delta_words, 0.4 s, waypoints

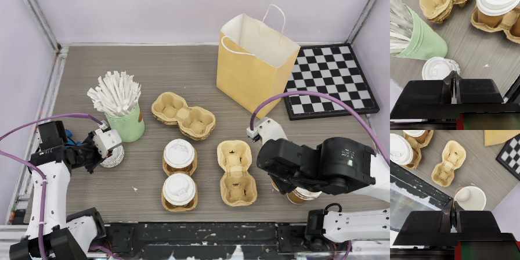R 186 711 279, -21 84 50, 81 -14 57, 4. L -256 845 401, 57 63 52, 50 24 -83, 2. Camera 951, -1 87 49, 100 1 0

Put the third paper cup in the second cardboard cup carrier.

R left 94 down 65 near 14 tipaway 3 ccw 14 tipright 1 close 3 L right 0 tipaway 0 close 1
